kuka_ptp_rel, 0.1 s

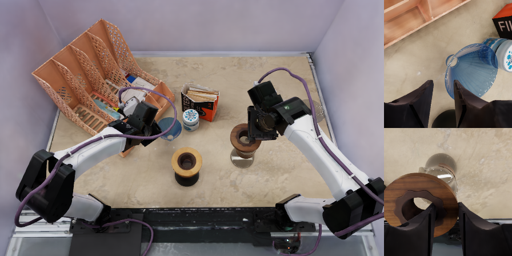R joints 26 73 70 -65 11 25, 235 -207 187, 41 0 -91, -1 -100 0, 31. L joints -32 81 47 -22 -15 -62, 295 134 86, 59 -8 -81, 43 -82 39, 31. Camera -165 6 966, 48 0 -88, 0 -100 0

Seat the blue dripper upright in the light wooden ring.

R: PTP_REL {A1 -0.38, A2 -0.13, A3 -1.89, A4 1.74, A5 0.15, A6 -0.19}
R: GRIP(0.0)
L: PTP_REL {A1 0.01, A2 0.50, A3 -0.02, A4 0.16, A5 -0.15, A6 -0.06}
L: GRIP(29.8)
